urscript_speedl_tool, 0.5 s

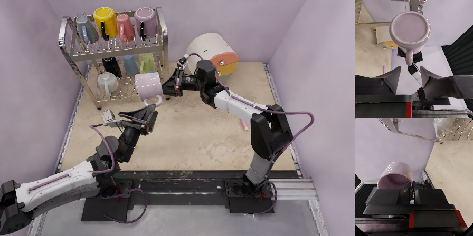R -67 580 454, -98 11 15, 13 98 17, 6. L -87 553 339, 31 -13 94, -2 -99 -13, 58. Camera 858, 0 87 49, 100 -1 0

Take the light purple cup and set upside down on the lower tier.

speedl(in_tool([0.000, 0.000, 0.000, 0.00, 0.00, 0.00]), a=5) # right
rq_move(255) # right
speedl(in_tool([0.000, -0.001, 0.101, -0.02, -0.01, 0.01]), a=5) # left
rq_move(89) # left
